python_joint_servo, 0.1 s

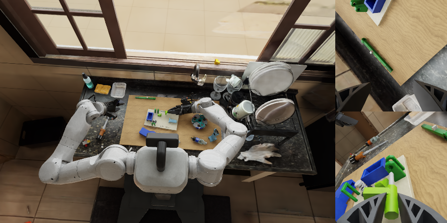R joints -30 -49 -1 -65 80 12 61, 433 -18 53, -7 96 -26, 80 -10 -59, 14. L joints 127 -20 -130 -123 21 -31 -52, 397 291 165, 55 -41 -73, -39 65 -65, 59. Camera -178 -25 1209, 47 2 -88, 6 -100 1
right.servo_j([-0.516, -0.855, -0.016, -1.139, 1.402, 0.214, 1.066])
right.gripper.move(0.014)
left.servo_j([2.211, -0.350, -2.268, -2.147, 0.360, -0.548, -0.913])
left.gripper.move(0.059)

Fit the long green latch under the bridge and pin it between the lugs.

right.gripper.move(0.000)
left.servo_j([2.186, -0.242, -2.201, -2.115, 0.420, -0.577, -0.831])
left.gripper.move(0.057)
